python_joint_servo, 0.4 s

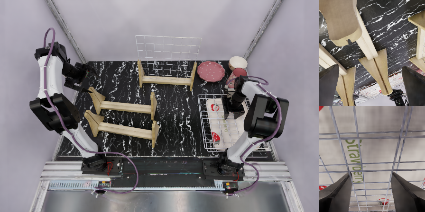R joints -13 103 68 -56 2 -14, 273 -378 43, 1 -2 -100, 3 -100 2, 48. L joints 20 106 109 -82 16 -50, 355 363 216, 27 -20 -94, 89 -33 32, 82. Camera -142 -5 854, 51 3 -86, 4 -100 -1
right.servo_j([-0.219, 1.797, 1.194, -0.972, 0.026, -0.249])
right.gripper.move(0.048)
left.servo_j([0.354, 1.843, 1.900, -1.439, 0.284, -0.866])
left.gripper.move(0.082)

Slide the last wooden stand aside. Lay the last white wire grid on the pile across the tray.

right.servo_j([-0.226, 1.807, 1.171, -1.002, 0.022, -0.265])
right.gripper.move(0.005)
left.servo_j([0.336, 1.821, 1.871, -1.401, 0.252, -0.848])
